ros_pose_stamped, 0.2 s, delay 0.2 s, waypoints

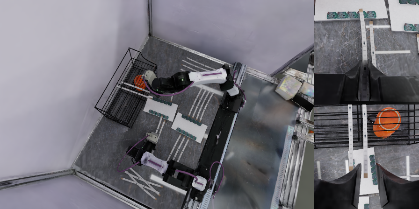R 486 -52 220, 73 -2 -69, -2 -100 1, 28. L 374 168 49, -1 -92 -40, -100 0 2, 8. Camera 305 291 1142, 12 -28 -95, -91 -42 1
right_pose: {position: {x: 0.4856, y: -0.0516, z: 0.2202}, orientation: {x: 0.918, y: -0.008, z: 0.396, w: 0.007}}
right_gripper: {position: 0.0281}
left_pose: {position: {x: 0.3737, y: 0.1684, z: 0.0490}, orientation: {x: 0.595, y: -0.588, z: 0.380, w: 0.394}}
left_gripper: {position: 0.0084}

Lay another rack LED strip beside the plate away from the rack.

right_pose: {position: {x: 0.4865, y: -0.0470, z: 0.2099}, orientation: {x: 0.918, y: -0.007, z: 0.397, w: 0.005}}
right_gripper: {position: 0.0289}
left_pose: {position: {x: 0.3738, y: 0.1802, z: 0.0441}, orientation: {x: 0.596, y: -0.591, z: 0.379, w: 0.390}}
left_gripper: {position: 0.0000}
